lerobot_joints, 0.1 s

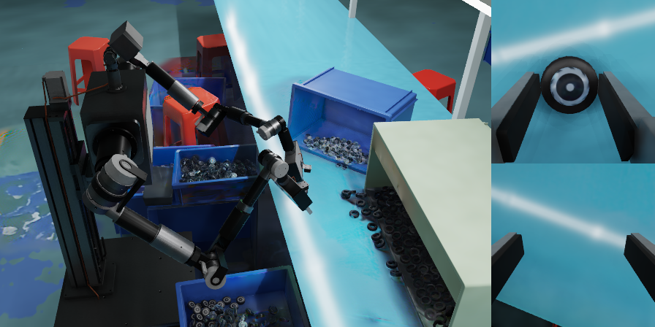R joints 140 -82 -105 -95 25 109 3, 588 -213 96, 50 19 -85, 36 -93 0, 57. L joints -141 -109 150 -62 -20 90 -48, 635 -20 28, 33 -8 -94, -24 -97 0, 32. Camera 212 -1491 1172, 11 82 -56, 99 -14 0
{"right_j1.pos": 140.4, "right_j2.pos": -81.6, "right_j3.pos": -104.7, "right_j4.pos": -95.1, "right_j5.pos": 25.0, "right_j6.pos": 108.7, "right_j7.pos": 2.7, "right_grip.pos": 69, "left_j1.pos": -140.6, "left_j2.pos": -108.7, "left_j3.pos": 149.8, "left_j4.pos": -62.3, "left_j5.pos": -20.5, "left_j6.pos": 89.8, "left_j7.pos": -47.9, "left_grip.pos": 39}

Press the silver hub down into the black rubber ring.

{"right_j1.pos": 140.4, "right_j2.pos": -81.6, "right_j3.pos": -104.7, "right_j4.pos": -95.1, "right_j5.pos": 25.0, "right_j6.pos": 108.7, "right_j7.pos": 2.7, "right_grip.pos": 67, "left_j1.pos": -141.5, "left_j2.pos": -108.8, "left_j3.pos": 149.4, "left_j4.pos": -62.0, "left_j5.pos": -20.9, "left_j6.pos": 90.0, "left_j7.pos": -47.7, "left_grip.pos": 44}
